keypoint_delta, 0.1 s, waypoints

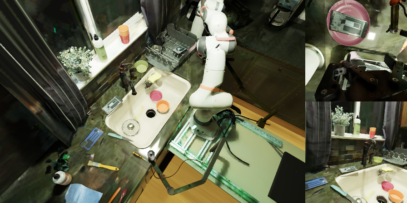R 437 988 1252, -12 99 -11, -42 -15 -89, 88. Camera 1182, 0 85 52, 100 0 0

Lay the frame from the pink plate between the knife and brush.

R521508506487497518536506491
